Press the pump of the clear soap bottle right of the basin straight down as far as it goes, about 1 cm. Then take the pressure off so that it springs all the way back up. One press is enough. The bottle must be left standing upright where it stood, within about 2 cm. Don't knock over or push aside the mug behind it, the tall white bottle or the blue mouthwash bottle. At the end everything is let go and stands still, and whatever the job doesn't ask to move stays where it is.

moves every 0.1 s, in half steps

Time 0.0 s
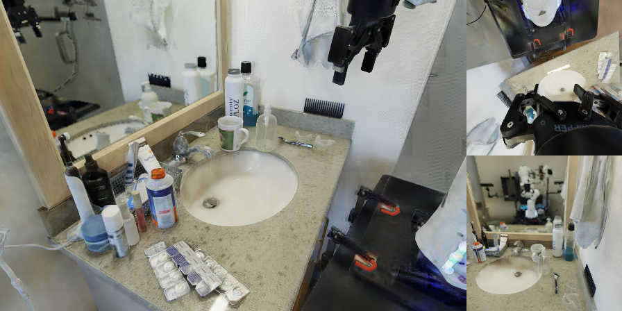C531 R558537382504599514419511442088e654469302

R492504529498500500483
R482506558498502500483
R468514609496502500469
R458518652492502501479
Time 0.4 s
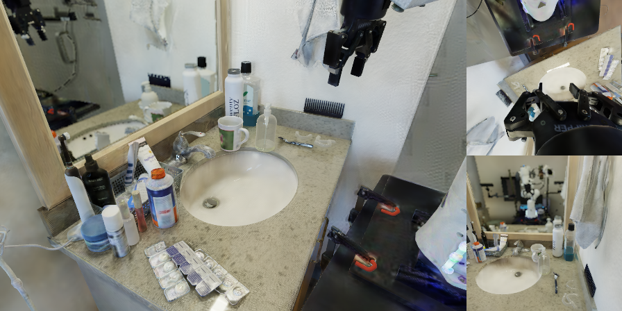C531 R556538389501599514418509443067e649465305

R450522678490502499465
R445526693488504497471
R441532697488504495464
R437534697488502495474
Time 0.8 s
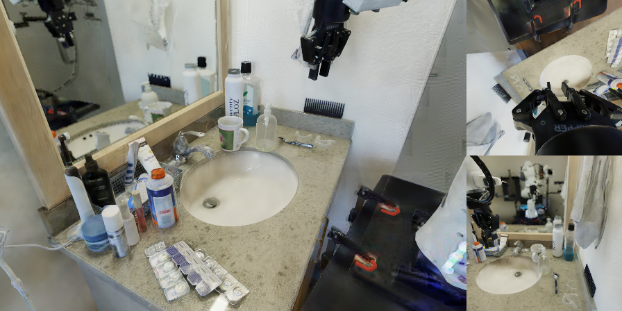C531 R549542413500600510417505445029e631452321

R437540697490502495466
R437542699490502497476
R439548697492502497486
R439554695492502499495
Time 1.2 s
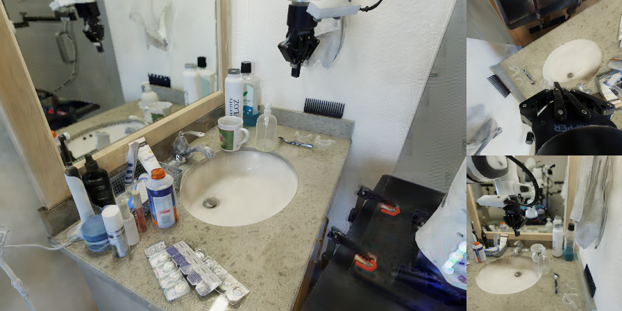C531 R542548439501600506416504446000e612447344

R442558677490502499500
R442558661490502501500
R450554636492500503500
R457550614492500503500
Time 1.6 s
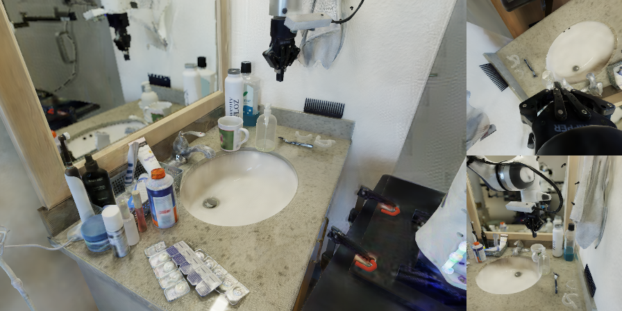C531 R536558459502600502415502447000e597451363

R465538589494500502500
R471530570
R478518550
R485512535
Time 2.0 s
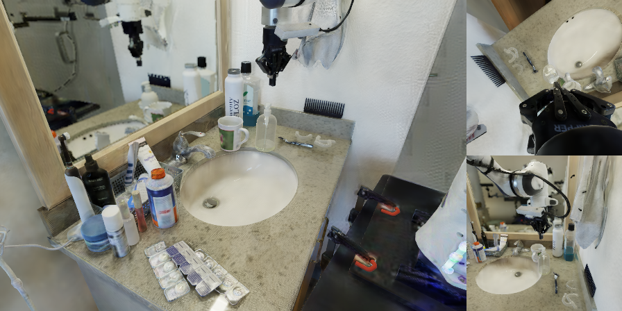C531 R532563469502600501415502447000e591456372

R490504525
R493500519
R495496514
R497494510
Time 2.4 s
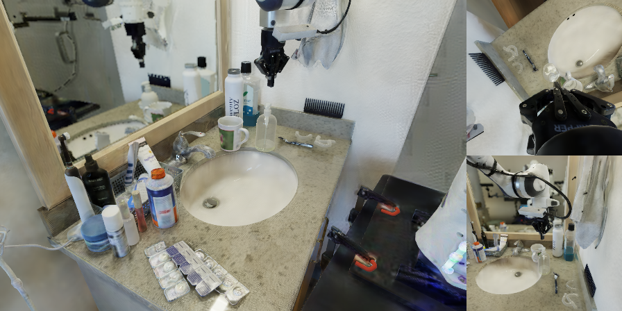C531 R531565470502600501415502447000e590457374

R497494508
R498494506
R498494506
R500494506
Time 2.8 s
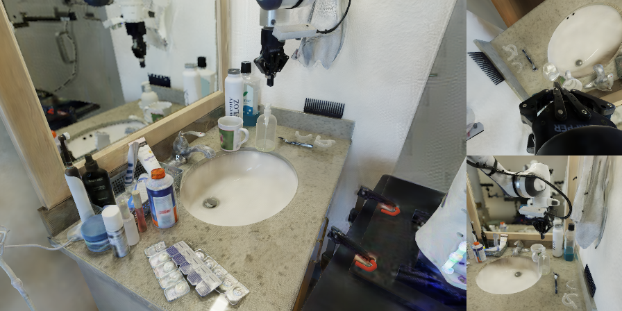C531 R531564471501600501415501447000e590457374

R500496504
hold
hold
hold
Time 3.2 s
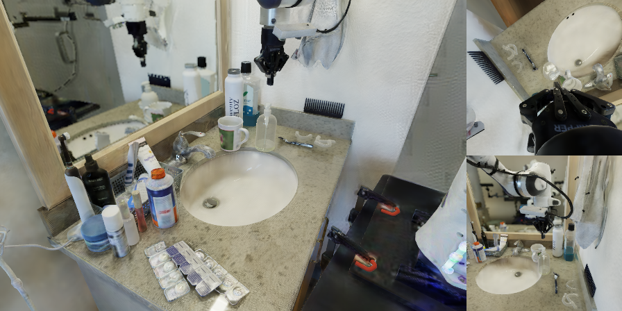C531 R531564472500600500415500447000e589457374

hold
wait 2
R498514500
R498528500
R498546500
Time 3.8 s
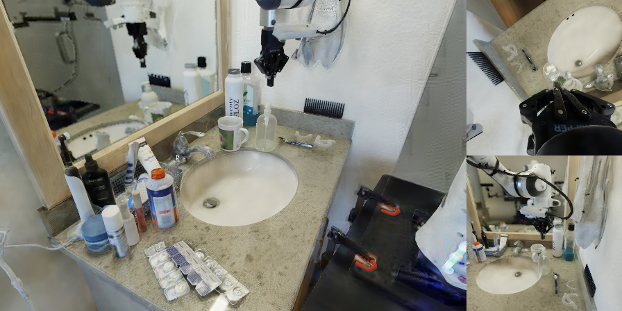C531 R531565471501600499415500447000e589458375

R496558500
R496560502
R496556502
R496548500
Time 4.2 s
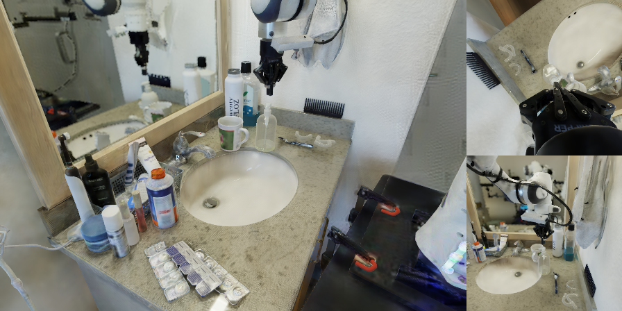C531 R531573471502600498415501447000e587460378

R496542500
R498540498
R500540494
R501546492
